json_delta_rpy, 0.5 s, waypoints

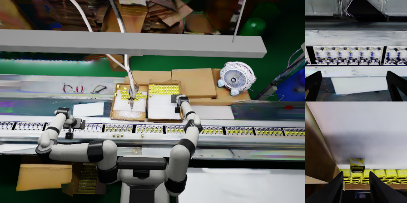R 623 -231 31, 59 1 -81, -2 100 0, 36. L 308 479 119, 0 1 -100, -1 100 1, 89. Camera -111 -29 1288, 48 -1 -88, 2 -100 2

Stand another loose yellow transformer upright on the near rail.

{"right": {"position": {"x": 0.7, "y": 0.3, "z": -7.3}, "rotation": {"roll": 0.3, "pitch": -0.3, "yaw": -0.1}}, "left": {"position": {"x": -0.3, "y": -0.3, "z": 0.3}, "rotation": {"roll": 0.1, "pitch": -0.1, "yaw": -0.1}}}
